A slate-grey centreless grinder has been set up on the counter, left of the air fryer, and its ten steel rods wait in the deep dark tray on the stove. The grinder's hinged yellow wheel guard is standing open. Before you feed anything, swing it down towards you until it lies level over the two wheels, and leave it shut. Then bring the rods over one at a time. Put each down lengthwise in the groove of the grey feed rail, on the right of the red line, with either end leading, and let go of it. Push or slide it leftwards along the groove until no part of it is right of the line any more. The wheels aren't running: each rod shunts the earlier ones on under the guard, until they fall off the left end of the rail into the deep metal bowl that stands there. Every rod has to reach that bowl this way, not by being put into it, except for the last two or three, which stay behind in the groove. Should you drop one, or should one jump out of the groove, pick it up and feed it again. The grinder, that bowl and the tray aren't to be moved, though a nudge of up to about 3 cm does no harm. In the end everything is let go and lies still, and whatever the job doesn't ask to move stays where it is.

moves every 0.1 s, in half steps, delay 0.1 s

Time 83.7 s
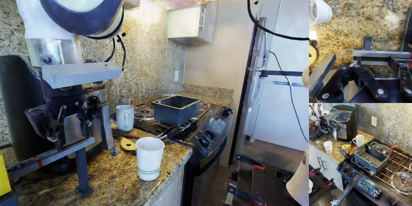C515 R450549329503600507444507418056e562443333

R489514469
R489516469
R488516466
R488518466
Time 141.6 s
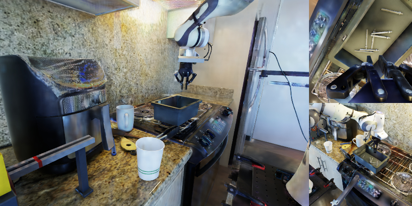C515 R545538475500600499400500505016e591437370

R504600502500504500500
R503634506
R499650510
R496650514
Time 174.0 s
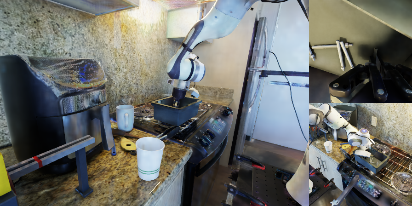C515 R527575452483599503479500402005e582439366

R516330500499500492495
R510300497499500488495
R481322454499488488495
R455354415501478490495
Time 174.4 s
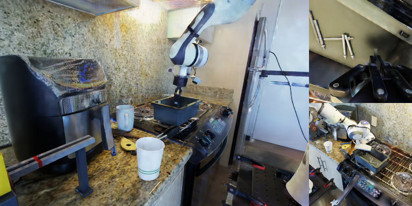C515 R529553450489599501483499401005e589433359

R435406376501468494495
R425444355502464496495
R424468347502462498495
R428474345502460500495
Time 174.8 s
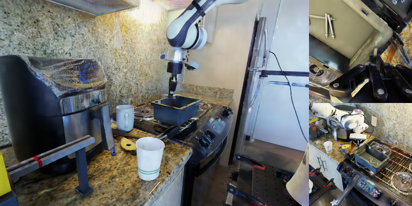C515 R516543429492600497504498400005e595428350

R430470348502460502495
R430466352504458502495
R429464354504456504495
R429464355504456504495
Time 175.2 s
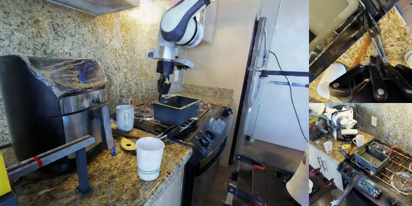C515 R504542403492600494525497403005e597426344

R427464355503456506495
R425466357501456506495
R421468357501456506495
R415470358499456506495
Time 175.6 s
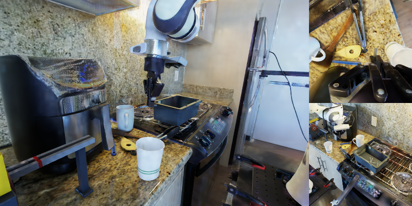C515 R493540379493599493548497412005e597425339

R404472361499456508495
R392474364497458508495
R375486372497460508495
R362496378495462506495
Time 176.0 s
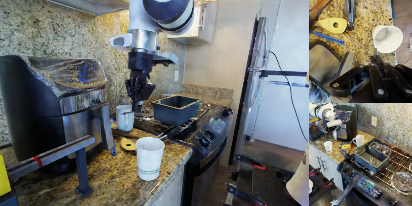C515 R482537355492599492567499425005e593426336

R349510387495464506495
R339518394495466506495
R351522409496472504495
R363522425496478504495
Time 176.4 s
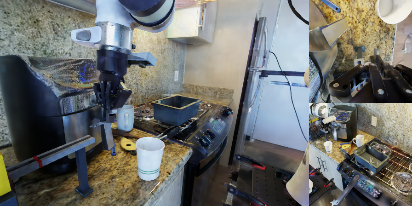C515 R464540336491599489579500439005e582430335

R393520450498488502495
R419518469498494502495
R439512485
R453508491
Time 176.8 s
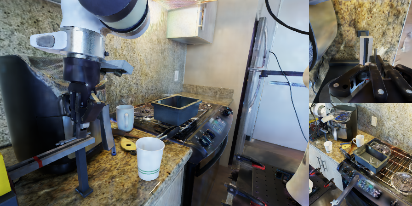C515 R454545328492599487583499444005e571436334

R460504496
R462502496
R466498500
R470494503
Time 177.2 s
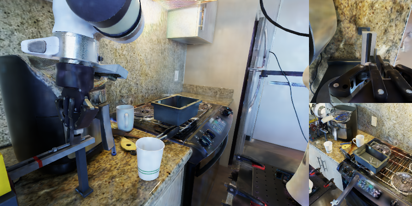C515 R452547326493599486583499445005e569437334

R471492507
R473490507
R473490507
R473490507
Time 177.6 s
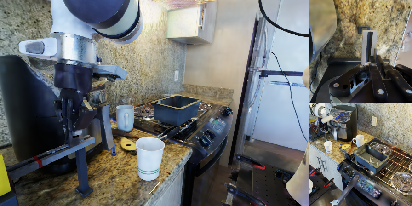C515 R452547326492599486583499445005e568438334

R477492508
R485496506
R493500505
R500502504
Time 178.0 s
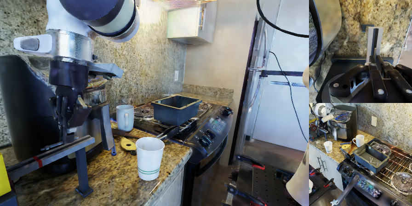C515 R449546326491599487583500444005e567439334

R502500502
R504500502
R504498502
R504498502
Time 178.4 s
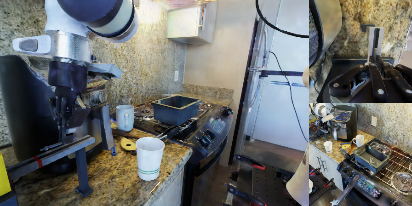C515 R448546327491599487582500443005e566439334

R504498502
R504498502
R504498502
R502498502
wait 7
R502504500
R502510500
R502510500500498500514
R502510500500498500512
R502510500500498500512
R502510500500500500510
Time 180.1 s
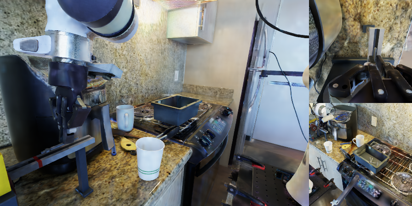C515 R448546327491599487582500443017e566439334

R502510500
R502508500
R500506500
R498504500
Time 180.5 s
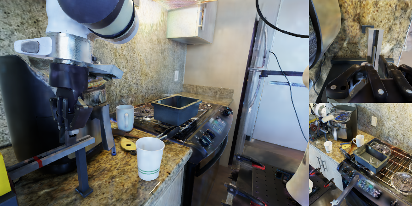C515 R449547327492599487582499443018e566439334

R496502500
R496502500
R496502500
R496502500
R498490502500498502538
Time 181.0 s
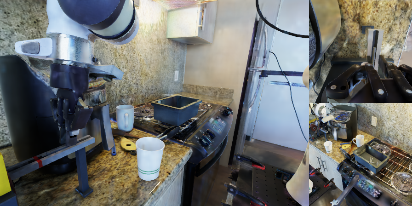C515 R449547327492599487582500443018e566439334

R500478502500498502538
R510474517502526496536
R521470530503552490527
R537470550506592483519
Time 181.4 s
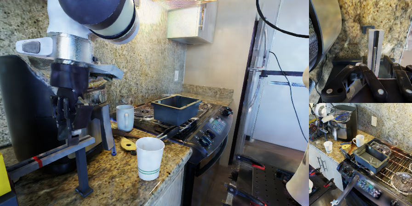C515 R449546329491599488577500436045e567438334

R554474560506622479510
R564480563509642477500
R568484562512652479500
R567492554514654481500
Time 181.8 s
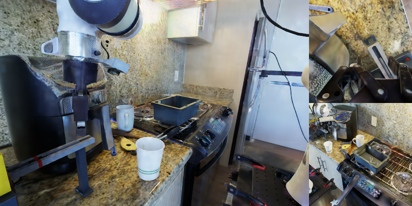C515 R454545340495600496523498403055e569437334

R562496545516654484500
R551500532513628487500
R542502521513602491500
R529502507509564495500
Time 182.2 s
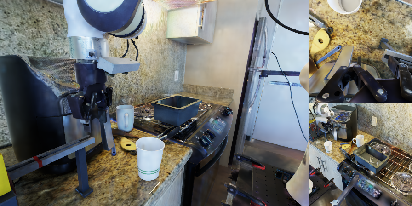C515 R459546347501600504458504410055e570436333

R523504496505536494500
R513504487502518496500
R508504485502510496500
R504504482502506496500
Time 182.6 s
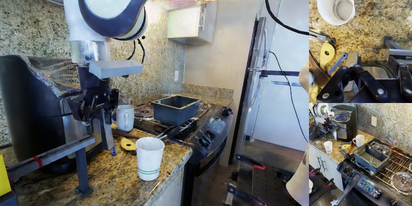C515 R461547347502600505446506416055e570436332

R500506480502504496500
R496508479
R494510481
R490510481
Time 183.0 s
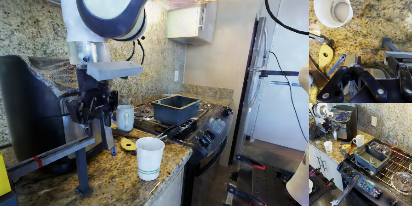C515 R461548344503600506446506416055e570437331

R486508480
R486504484
R487504489
R489504491
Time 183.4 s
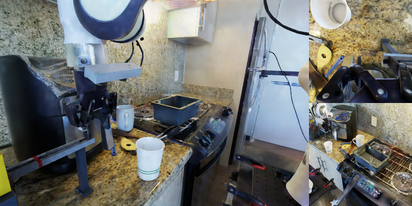C515 R460549343503600506446507416055e569437331

R491502493
R491502493
R491504493
R493504493
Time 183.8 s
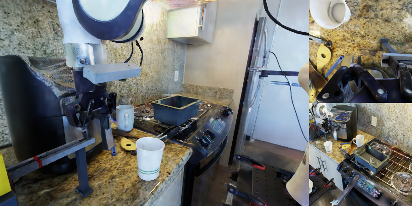C515 R460549343503600506445507417055e569437331

R496504496
R500504498
R502504498
R504504500
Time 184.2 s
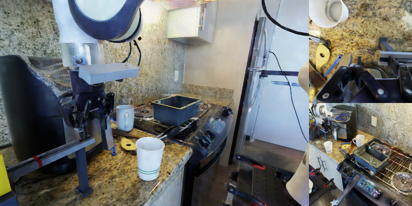C515 R459549342503600506445507417055e568438331

R504504500
R504504500
R504504500
R502506496
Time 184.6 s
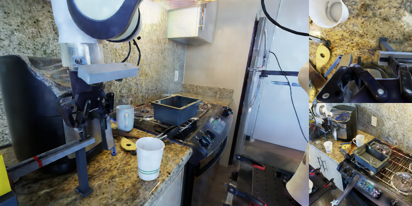C515 R459549342504600506444507417055e568438330

R501508494
R496508485
R492508479
R487504472
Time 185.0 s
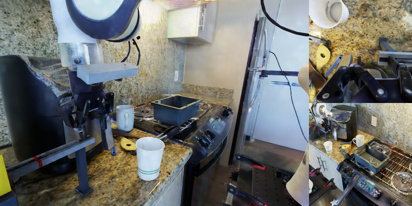C515 R458549341504600507444508417055e567438330

R485504468
R483506468
R483508468
R483510468
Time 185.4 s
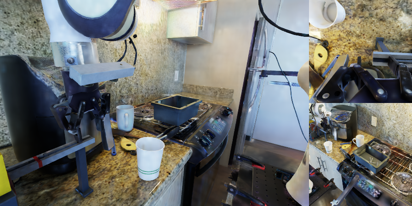C515 R457549338504600508444509417055e566439329

R484512466
R484514464e485512494
R480514460
R478514457
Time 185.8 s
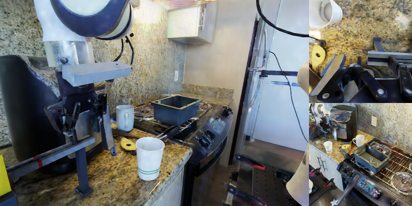C515 R455549336504600508444509417055e565440328

R478514457
R480516460
R478516457
R477516453
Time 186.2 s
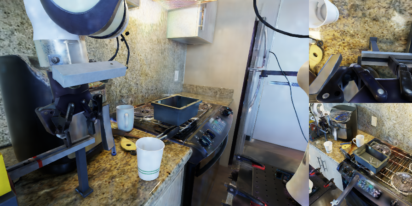C515 R453549333505600508444510417055e563441327

R477510453e481516490
R473508449
R472508447494500501500
R473510449494500501500
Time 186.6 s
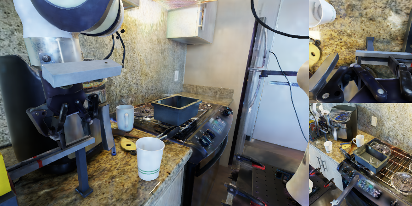C515 R451548330505599509445510417055e562443326

R475506453494500501500
R476504457494502501500
R476508457494502501500
R480506464494500501500
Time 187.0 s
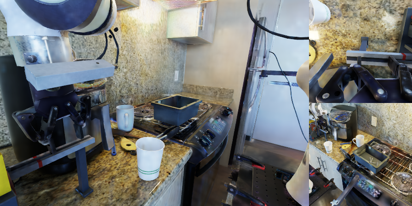C515 R448548326505599509444510418055e560445325

R482508464494500501500
R484506466494500501500
R484508466492502501500
R484508466492502501500
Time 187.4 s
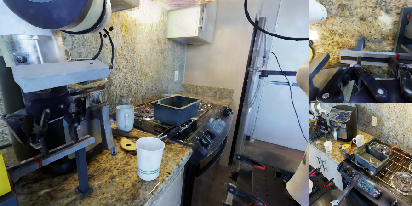C515 R447549323505599510444510417055e558446324

R482508464492500501500
R482508462492500501500
R484508466492500501500
R485508468492500503500
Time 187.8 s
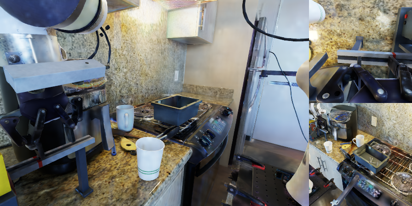C515 R446549322505599510445511417055e557447324

R489508473492502501500
R492508477492502501500
R500500500500500500500
hold
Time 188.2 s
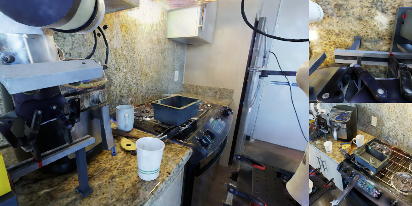C515 R445549321505599509445511417055e557447323

hold
hold
hold
hold
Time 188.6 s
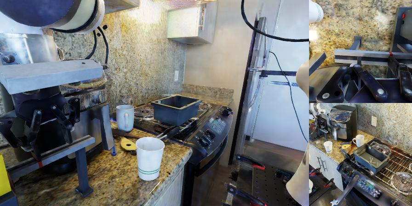C515 R445549321505599510445511417055e557447323

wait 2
R502484502
R504468504
R522446522
R538424540
R574422574500492500500
R610426602498486500500
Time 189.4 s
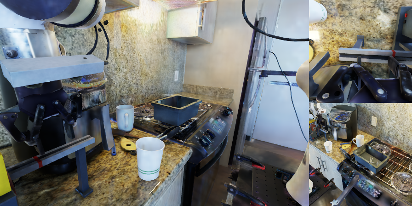C515 R447544325506599511444512418055e560445325

R643442626496480498500
R662452636496478498500
R662462642496474502500
R656468642496472504500
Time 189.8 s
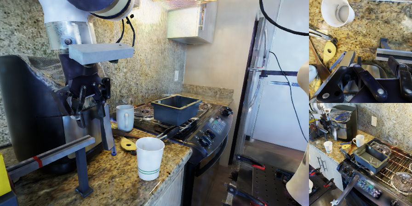C515 R464539347509599513451515414055e572436330

R643474642496470504461
R633478647496470504461
R618482652496470504463
R606486656498470504473
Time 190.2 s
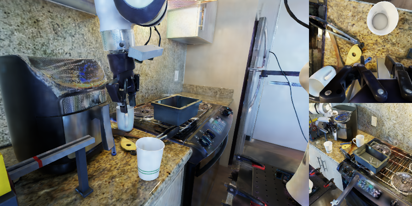C515 R483537371511599513462516409035e584429336

R595488659498468504482
R587488662498468504491
R581488664498468504500
R577488665498468504500
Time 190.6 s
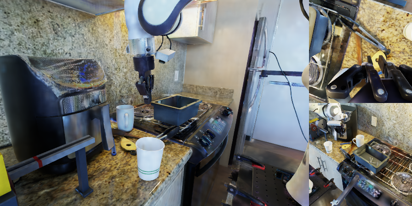C515 R496538398512598514474516405017e589428341

R575490665500468504500
R570492667500468504500
R566496670500468502500
R561496676500468500500
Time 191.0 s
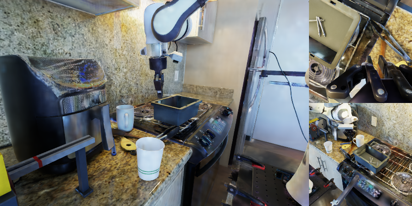C515 R510538423511598514487516402017e590428346

R550496668500470500500
R541498659500472502500
R526498632500478504500
R516498610500480504500
